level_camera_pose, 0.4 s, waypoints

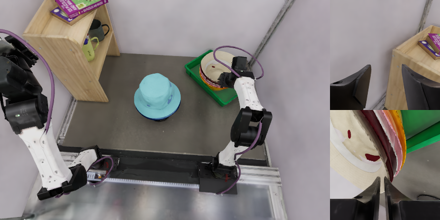R 306 783 596, 11 84 53, -16 54 -82, 6. L -470 388 415, -61 -19 77, 79 -9 60, 50. Camera 958, 0 88 47, 100 0 0
R577696399511584553484554418006 L383597354439481577579491560050

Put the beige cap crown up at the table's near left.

R577698401511583554484555418005
